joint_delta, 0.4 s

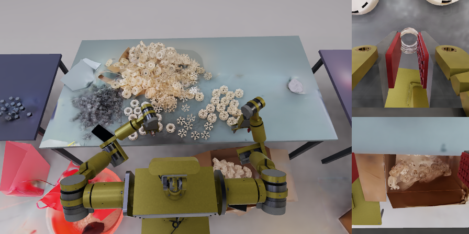R joints -58 83 -109 115 25 -143 -148, 409 -436 124, -2 -1 -100, 2 -100 1, 83. L joints -129 -101 148 -88 -29 115 -75, 437 135 63, 1 0 -100, 13 -99 0, 15. Camera -118 4 1367, 46 -2 -89, -3 -100 0

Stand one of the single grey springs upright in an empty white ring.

L522572436428493533561502
